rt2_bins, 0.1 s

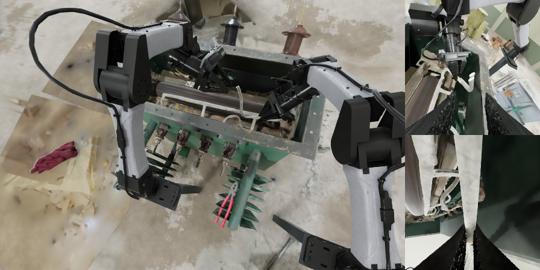R 354 11 808, -49 60 -63, -84 -52 15, 10. L 372 140 945, -17 -94 -31, -88 0 48, 40. Camera 79 27 1461, 22 24 -94, 33 -93 -16

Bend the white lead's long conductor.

0 127 129 127 128 128 128 255 128 126 127 128 126 128 149
